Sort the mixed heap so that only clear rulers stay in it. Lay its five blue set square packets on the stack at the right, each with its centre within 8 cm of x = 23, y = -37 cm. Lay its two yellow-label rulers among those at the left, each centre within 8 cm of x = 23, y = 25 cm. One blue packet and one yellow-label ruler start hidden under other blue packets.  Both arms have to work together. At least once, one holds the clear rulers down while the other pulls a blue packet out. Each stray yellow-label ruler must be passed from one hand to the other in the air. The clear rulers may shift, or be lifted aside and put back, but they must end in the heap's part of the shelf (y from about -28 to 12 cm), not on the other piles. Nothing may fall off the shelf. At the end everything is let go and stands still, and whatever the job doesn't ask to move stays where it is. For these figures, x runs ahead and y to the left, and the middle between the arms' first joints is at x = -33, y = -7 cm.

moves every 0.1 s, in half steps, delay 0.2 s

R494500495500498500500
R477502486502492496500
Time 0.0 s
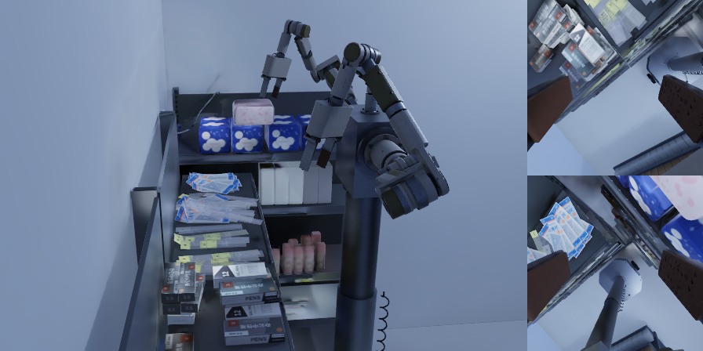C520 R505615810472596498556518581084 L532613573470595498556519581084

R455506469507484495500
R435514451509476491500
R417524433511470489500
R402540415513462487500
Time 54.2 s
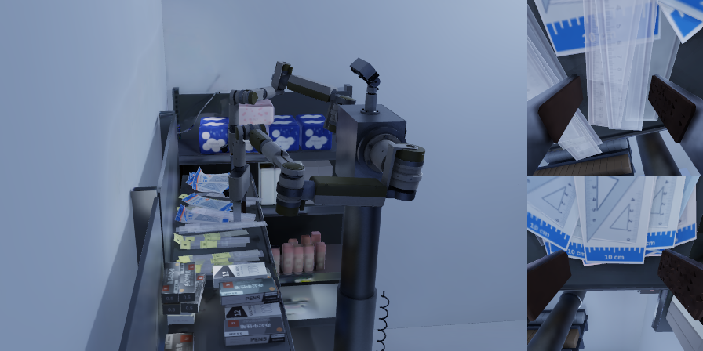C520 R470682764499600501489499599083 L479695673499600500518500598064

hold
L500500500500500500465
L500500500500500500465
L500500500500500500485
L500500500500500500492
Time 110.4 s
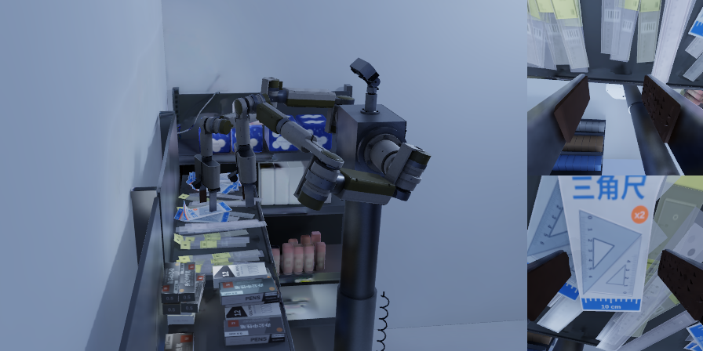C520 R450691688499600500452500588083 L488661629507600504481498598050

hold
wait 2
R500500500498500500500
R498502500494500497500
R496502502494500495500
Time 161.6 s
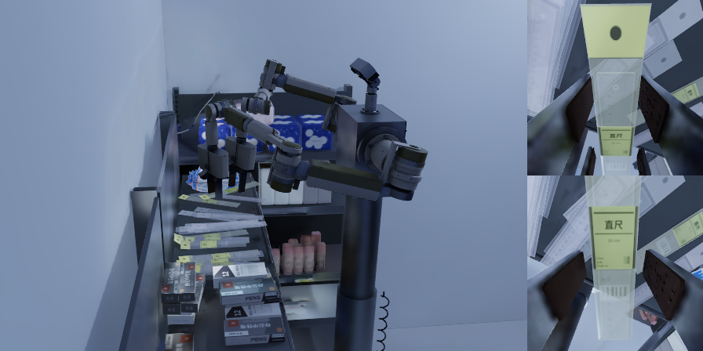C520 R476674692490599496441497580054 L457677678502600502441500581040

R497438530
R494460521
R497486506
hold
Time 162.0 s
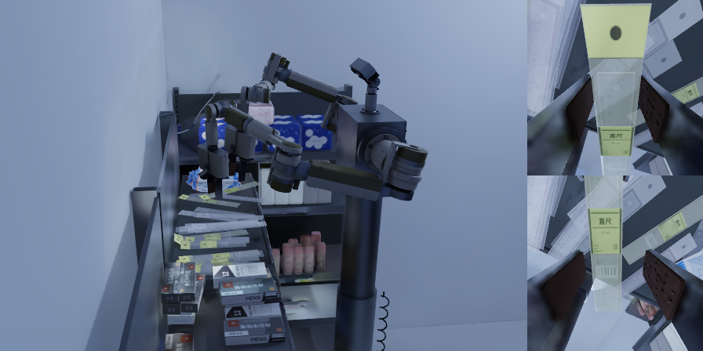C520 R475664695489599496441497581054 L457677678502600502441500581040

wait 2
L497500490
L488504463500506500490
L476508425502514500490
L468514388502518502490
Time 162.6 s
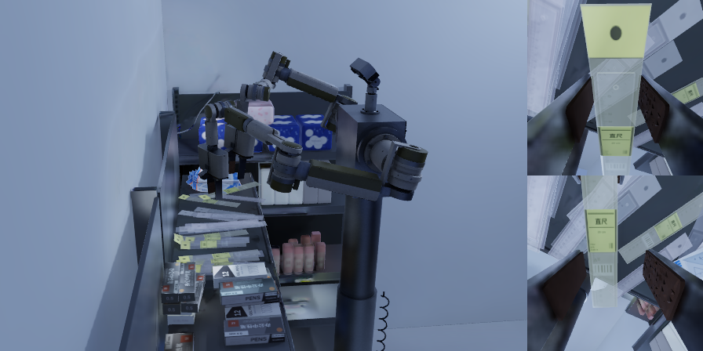C520 R475664695489599496441497581054 L456677676502600502444500583040

L467518358500520502490
L473524338500524500490
L480528329500526500490
L490532326500524500490
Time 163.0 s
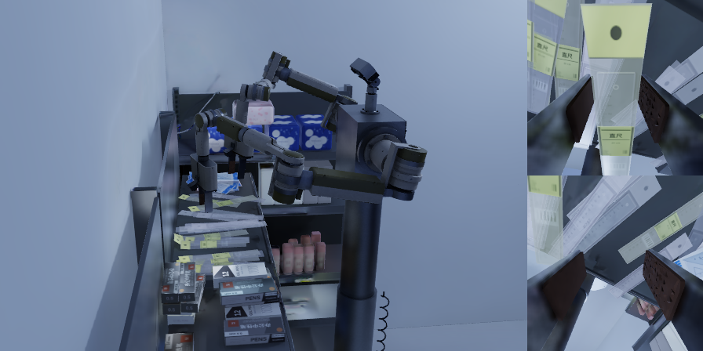C520 R475664695489599496441497581054 L451680652501600502456499590040

L504532331500522498490
L512530346500520498490
L516526371498518500490
L517520401498514500490
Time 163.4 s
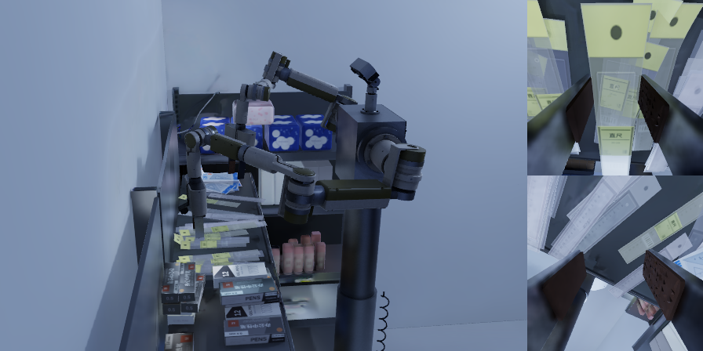C520 R475663695489599496441497581054 L449686618502600501475499597040

L512512443500508498490
L505506476
L500502496
hold
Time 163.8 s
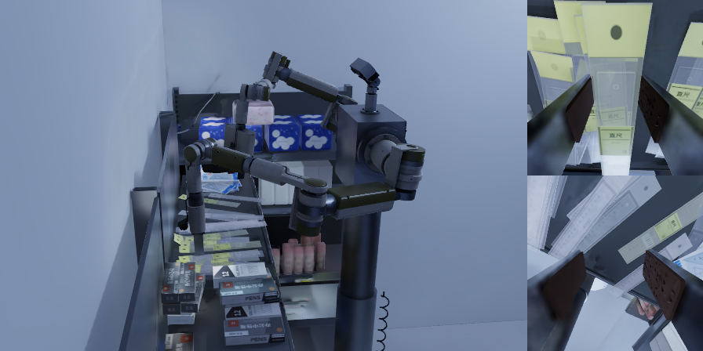C520 R475663695489599496441497581054 L452690600503600500484500599040

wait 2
L500502500
L500504500
L500506500
L500506500
L500504498
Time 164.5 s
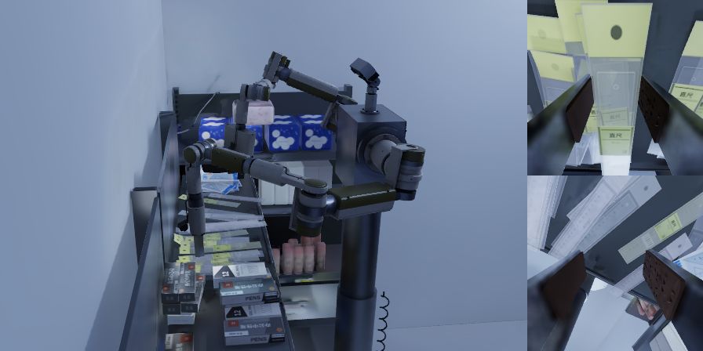C520 R475663695489599496441497581054 L452691600503600500484500599040

L500504498
L500506500
hold
L500502500
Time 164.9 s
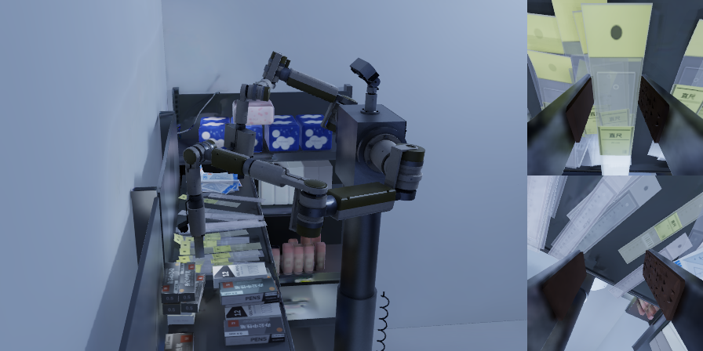C520 R475663695489599496441497581054 L452692600503600500484500599040

L500504500
L500506500
L500506500
hold
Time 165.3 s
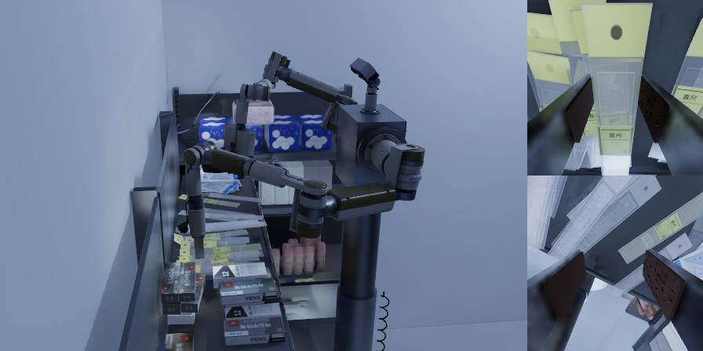C520 R475663695489599496441497581054 L452692600503600500484500599040

L500504500
L500504500
L500504500
L500504500
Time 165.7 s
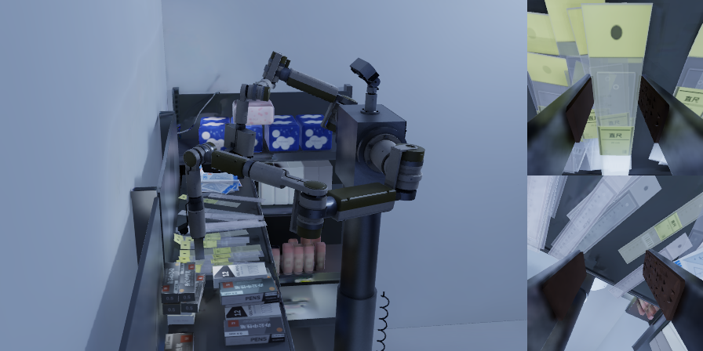C520 R475663695489599496441497581054 L452693600503600500484500599040

L500504500
L500504500
L500504500
L500500500
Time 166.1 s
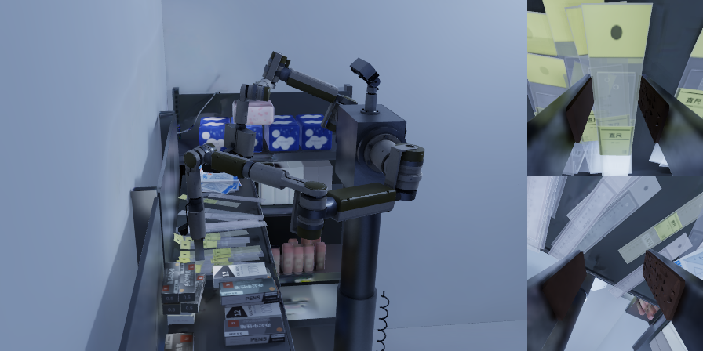C520 R475663695489599496441497581054 L452694600503600500484500599040

hold
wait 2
L500498500500500500515
L500496500500500500515
L500484500500500500506
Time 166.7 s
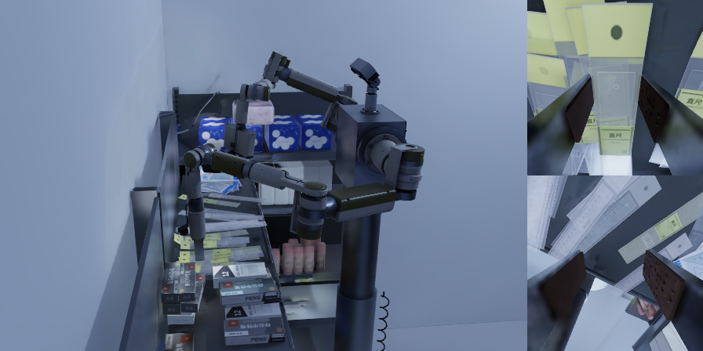C520 R475663695489599496441497581054 L452694600503600500484500599048

L500472500
L500450500
L500434500
L498458500
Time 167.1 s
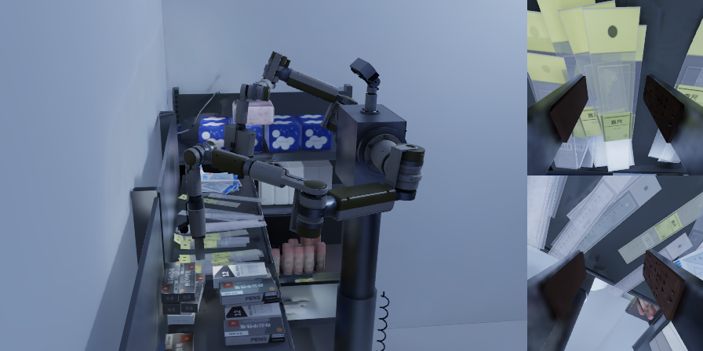C520 R475663695489599496441497581054 L452691600504600500484500599054

L498488500
hold
hold
R496504502500504500500
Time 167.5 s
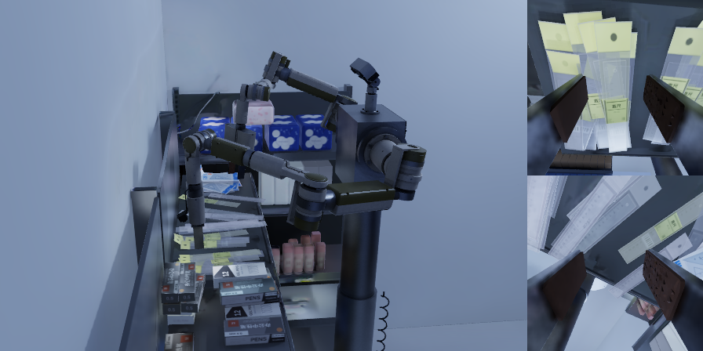C520 R475663695489599496441497581054 L452683600503600500483500599054

R487514507498514500500
R477526512498528498500
R466538520498540498500
R459550524498548500500
R457558530498554498500
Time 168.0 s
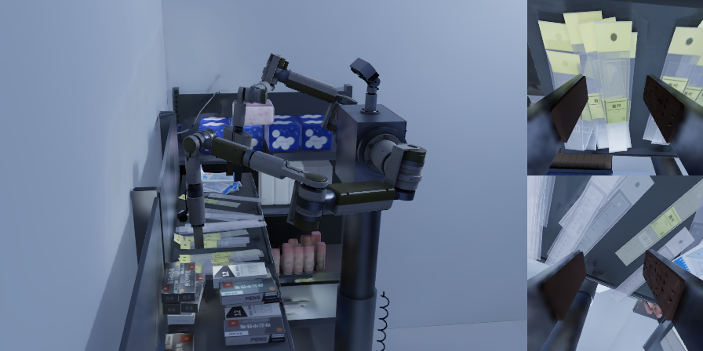C520 R471668698489599497457498590054 L452683600503600500483500599054

R458564534498556498500
R460568538498556500500
R464568538498554500500
R468562537500550498500
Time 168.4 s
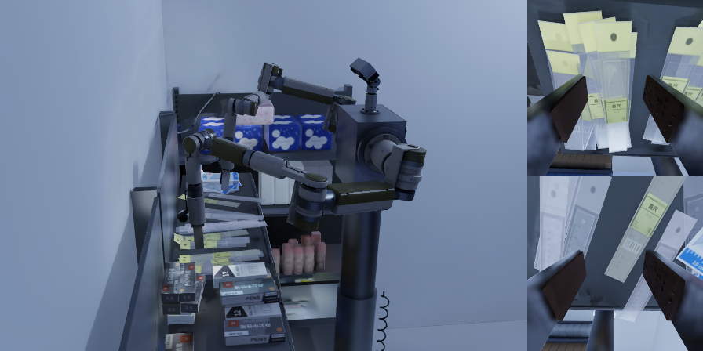C520 R462679704489599499492500600054 L452683600503600500483500599054

R476554532500542498500
R483542524500532500500
R490526515500520500500
R497510506500508500500
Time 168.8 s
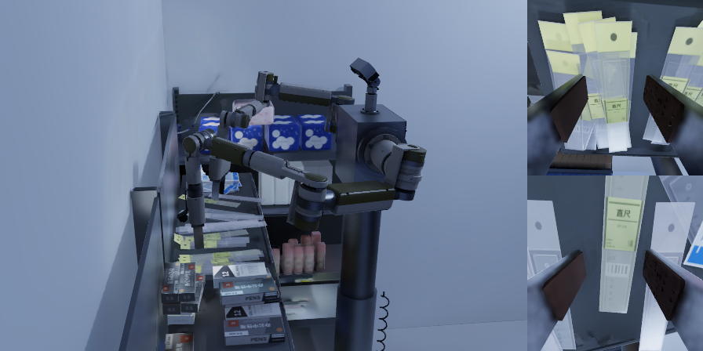C520 R456691711490599502527500596054 L452683600503600500483500599054

hold
hold
hold
hold
